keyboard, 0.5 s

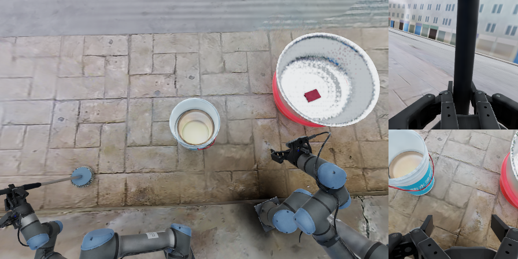R 404 940 133, -17 88 45, 92 -2 38, 88. L -909 1025 -60, -62 0 79, 76 -27 59, 26. Camera 1555, 0 97 23, 100 0 0

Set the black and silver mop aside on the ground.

L> a45 f22 s35 i3 l4 x26
